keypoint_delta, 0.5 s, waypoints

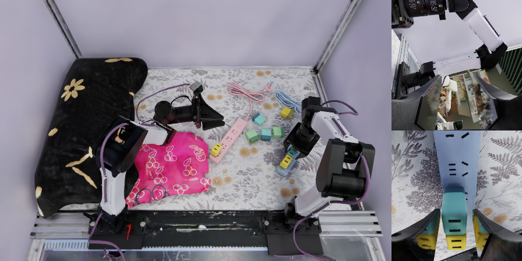R 365 899 433, 10 99 9, 76 -2 -65, 42. L 74 716 470, 98 -19 1, -19 -98 -11, 43. Camera 964, -1 86 51, 100 1 0

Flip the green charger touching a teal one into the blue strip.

R486447536528502513504495454 L500500500499495499501504500
